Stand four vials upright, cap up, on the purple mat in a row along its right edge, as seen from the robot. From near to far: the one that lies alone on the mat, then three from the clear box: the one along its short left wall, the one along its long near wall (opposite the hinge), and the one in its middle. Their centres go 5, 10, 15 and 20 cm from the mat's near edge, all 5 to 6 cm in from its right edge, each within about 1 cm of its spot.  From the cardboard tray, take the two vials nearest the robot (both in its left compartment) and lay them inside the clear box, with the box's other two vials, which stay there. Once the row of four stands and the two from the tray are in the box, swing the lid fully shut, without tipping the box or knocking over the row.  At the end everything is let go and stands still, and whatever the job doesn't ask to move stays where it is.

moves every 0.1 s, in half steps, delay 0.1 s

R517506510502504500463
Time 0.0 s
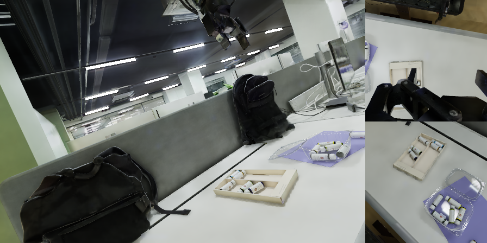C503 R551478376506597478423491437083e632410308

R536512522502506500463
R573524546504514499466
R607534564508520500475
R637544579510524500483
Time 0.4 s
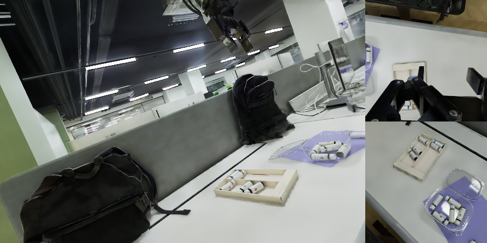C503 R556479380506597477420491441058e633410308

R655548585513524501492
R661552586515526501500
R663552583515526501500
R660554582515526501500
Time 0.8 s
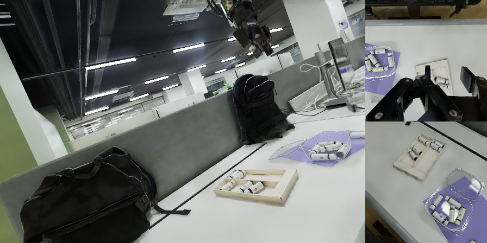C503 R578486395504598480412494454046e636410306

R658552582515524501500
R657552585515524501500
R655552585514526499500
R654552588514526499500
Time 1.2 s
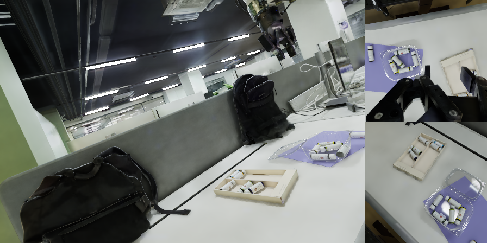C503 R602494408501599485405496468046e639410306

R653554592512526497500
R654556596512524497500
R654558598509524496500
R655556602509524496500
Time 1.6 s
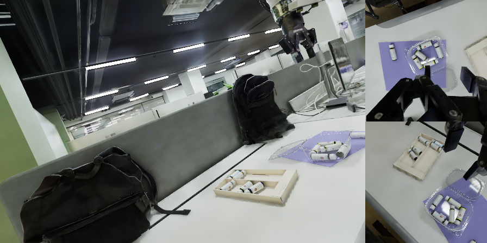C503 R626502421498600491402497483046e639410311

R656552606509526496500
R654550608509526496500
R653548609509526496500
R632544601508522498500
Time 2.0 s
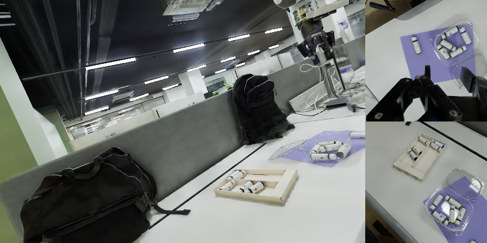C503 R650510435499600496400499498046e638410322

R616540593506520499500
R582530574504514501500
R556520558504508501500
R529510540
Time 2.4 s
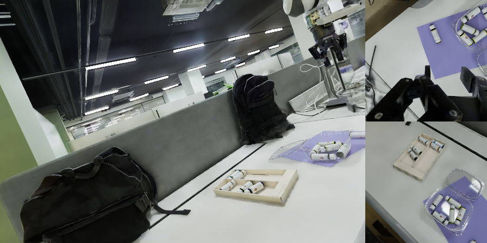C503 R667516445500600498400501509046e637413335

R513502528
R504498517
R501498514
R500498510
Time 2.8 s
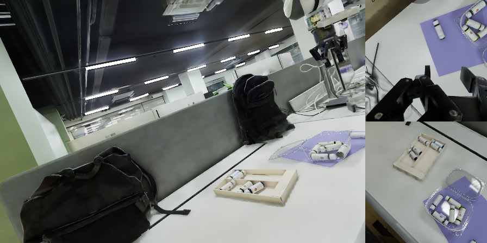C503 R670517448501600499401501510046e636414339

R500498510
R502500508
R503500505
R503502503
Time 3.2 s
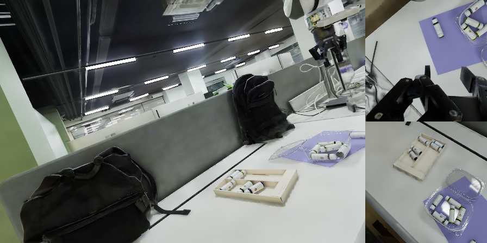C503 R670516449500600500400500510046e636414340

hold
hold
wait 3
R497520495502498501500
R496540491505496503500
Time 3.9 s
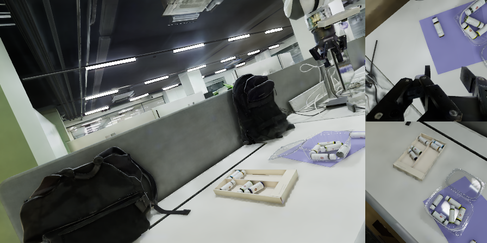C503 R670516450500600500400500510046e636415340

R491582480510486508500
R487618466516478515500
R485646454525468519500
R483658447530462521500
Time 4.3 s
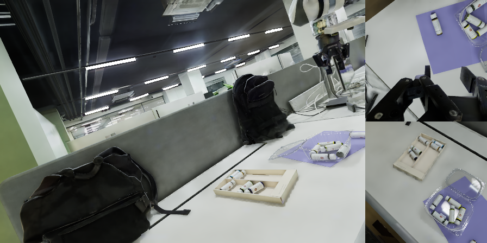C503 R669528449494600507400494502046e636415342

R482656445533462519500
R481648449532462515500
R483644457530466511500
R484644467529468507500
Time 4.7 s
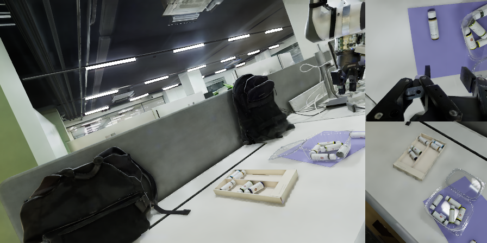C503 R667551443480596521403484482046e638418347

R488636476522474505500
R489628482517480502500
R492596492511486501500
R493566504508490500500
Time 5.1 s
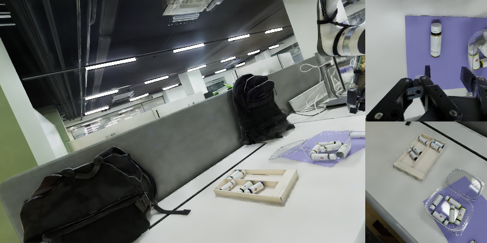C503 R666572438474592529407483469046e640424358

R495532512506494501500
R495510514506496499500
R495498512
R494494508
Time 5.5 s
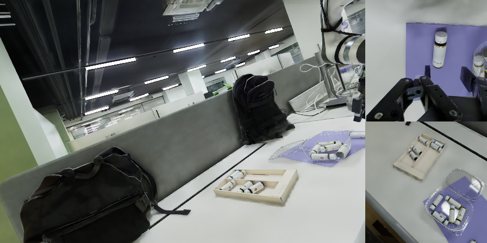C503 R666579438472591530408484465046e642428363

R493494506
R493494504
R494494501
R496494501
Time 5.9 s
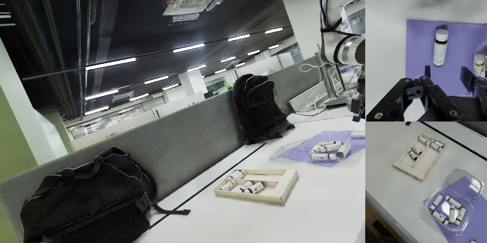C503 R665579438473591531408484465046e642428364

R498494499
R498494499
R498494499
R498494499
R498494499
R500496498
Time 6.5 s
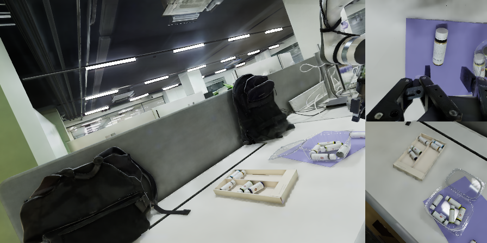C503 R665579439473591531408485465046e642428363

R499498496
R499500494
R499500494
R497500495
hold
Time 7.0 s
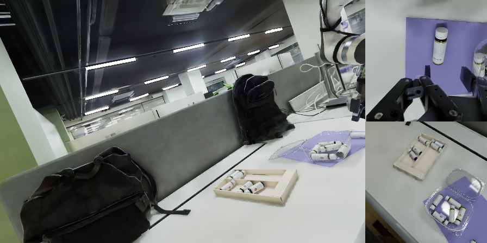C503 R665579439473591532408485465046e642428363

hold
hold
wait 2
R501520498
R502540493
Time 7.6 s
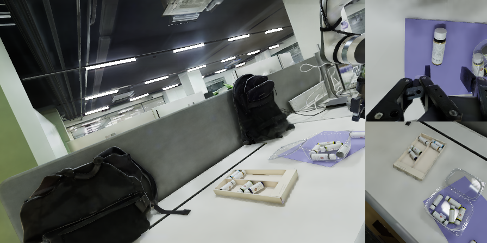C503 R665578438473591532408485465046e642428363

R502562491
R506582490
R507584494
R507578504
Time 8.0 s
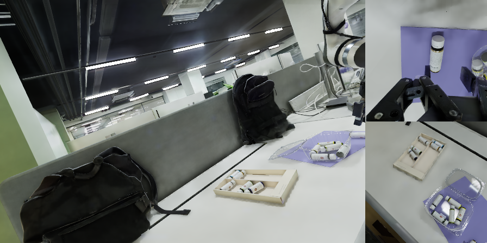C503 R664584436472590532408484465046e643430365

R509564512
R509554518
R509544518
R510538516
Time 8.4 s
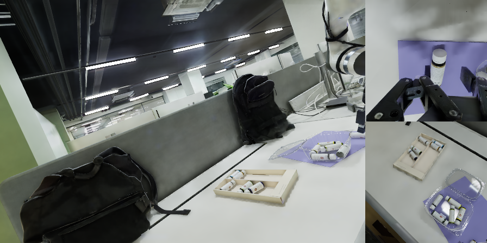C503 R663591435472591531408484465046e644434370

R510532514
R512528514
R512526514
R512522514
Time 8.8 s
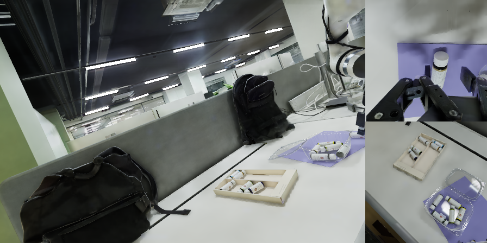C503 R663592435472591532408484464046e645436371

R511522512
R509522512
R509522512
R509520510
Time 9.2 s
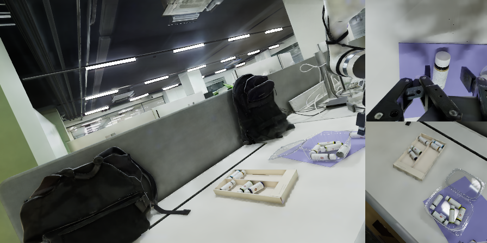C503 R663593436472591532408484465046e645436372

R506516507
R503508503
hold
hold
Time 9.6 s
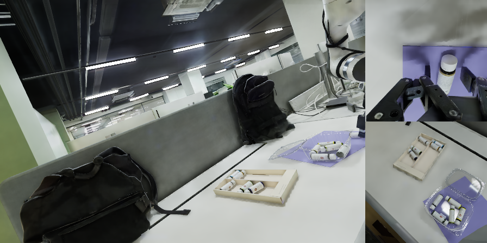C503 R664596437473591531408484465046e645439373

R500494500
R500494498
R500494498
R500494498
R500494498
R500494498
R500494498
R500494498
R499494496
R497496497
R497498497
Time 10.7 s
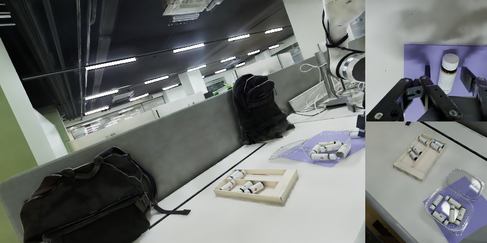C503 R665596437473591532408485465046e645439374

R497498495
R497500495
R497500497
hold
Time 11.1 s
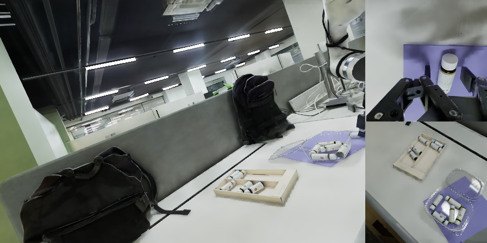C503 R664595437473591531408485465046e645438373

hold
hold
R500500500500500500460
R500500500500500500460
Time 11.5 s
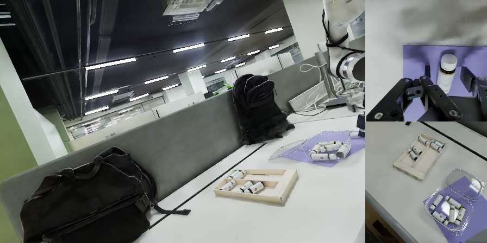C503 R664595437473591531408485465044e645438373

R500500500500500500460
R498500500500500500466
R500500500500500500474
R500500500500500500477
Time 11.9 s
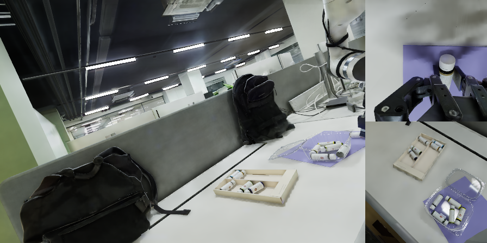C503 R664595437473591531408485465023e645438373

R500500500500500500477
R500500500500500500477
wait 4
R501478498
R503458495
R506426492489498497490
R510400489478498493490
R504394491462498487490
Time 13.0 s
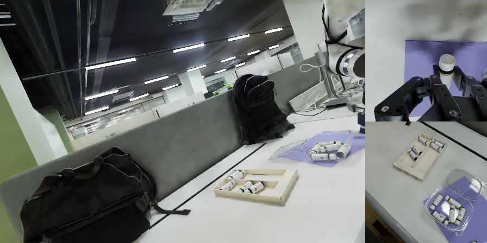C503 R666590436474592529408485464023e644435370

R494398491453498483490
R489416490440494476490
R494434491432490467490
R503454497430486458490
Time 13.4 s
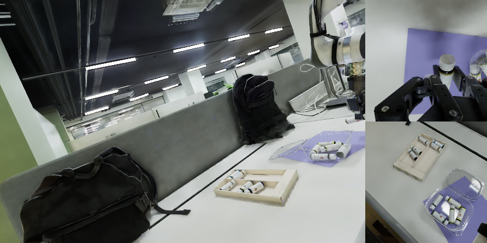C503 R665575436481598506409485462023e635428364

R514470507428482450490
R524490513426480444490
R533506519427476438490
R541520525426476434490
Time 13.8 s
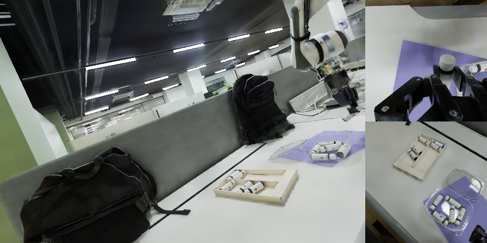C503 R661568434500596472411487455023e625431366

R544526528425476430490
R543532531427478429490
R542536535426478428490
R539546534429480431490
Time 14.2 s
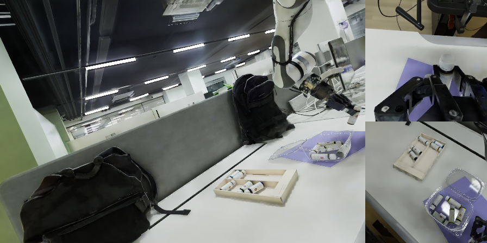C503 R662569434528576442416491447023e616449379

R535554535434482432490
R532564531454488447490
R528570530472492462490
R527560524487496472490
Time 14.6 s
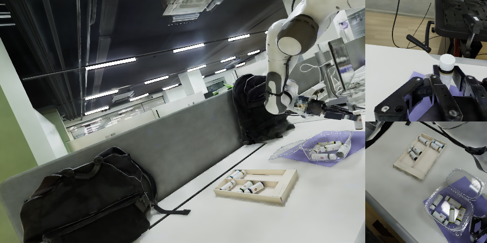C503 R663576436549547427419494442023e611476389

R526540520495498479490
R521522518498500484490
R518514514499500486490
R515510509499502486490
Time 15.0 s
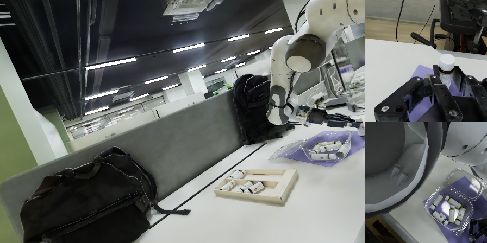C503 R665583438552543426420495441023e613488391

R514510505499500486490
R513510501499500486490
R512508499499500486490
R510506500499500486490
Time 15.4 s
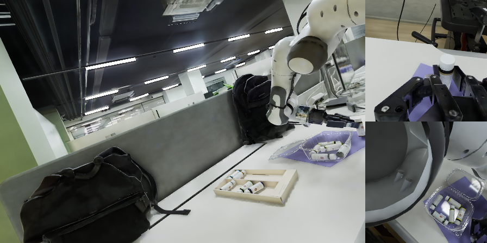C503 R665584439552543426420495441023e614490391

R513506501499500486490
R512506499499500486490
R512506499499500488490
R508506500500500492490
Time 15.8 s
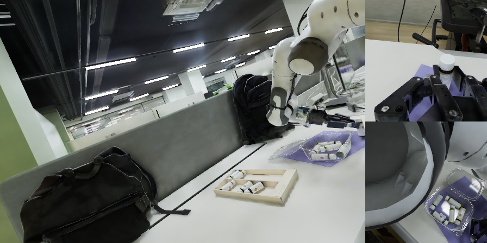C503 R665584438553541426420498441023e614491391

R504502501
hold
R499496502
R498496500
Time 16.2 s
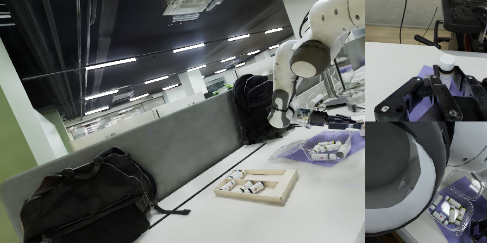C503 R666585438555539426420500441023e615493392

hold
hold
hold
R500500498498500500514
R500500498498500500512
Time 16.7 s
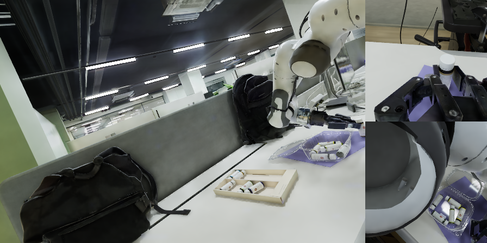C503 R666584439555539426420500441023e615493392

R500500498500500500512
R500500500500500500506
hold
hold
